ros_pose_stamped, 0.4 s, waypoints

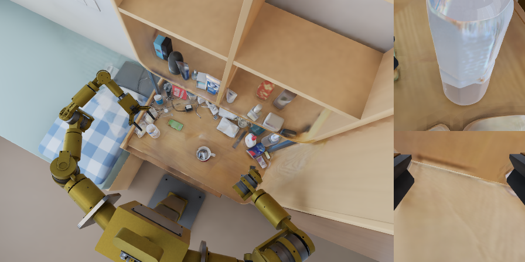R 384 -330 232, 5 -18 -98, 96 27 0, 67. L 410 336 143, -26 -74 -62, -94 34 0, 89. Camera 255 -60 1500, 19 9 -98, 45 -89 1
right_pose: {position: {x: 0.3842, y: -0.3299, z: 0.2322}, orientation: {x: 0.600, y: 0.795, z: -0.056, w: 0.072}}
right_gripper: {position: 0.0670}
left_pose: {position: {x: 0.4100, y: 0.3356, z: 0.1434}, orientation: {x: 0.519, y: -0.735, z: 0.251, w: 0.357}}
left_gripper: {position: 0.0893}

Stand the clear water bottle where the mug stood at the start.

right_gripper: {position: 0.0688}
left_pose: {position: {x: 0.3949, y: 0.2983, z: 0.1131}, orientation: {x: 0.519, y: -0.735, z: 0.249, w: 0.359}}
left_gripper: {position: 0.0910}
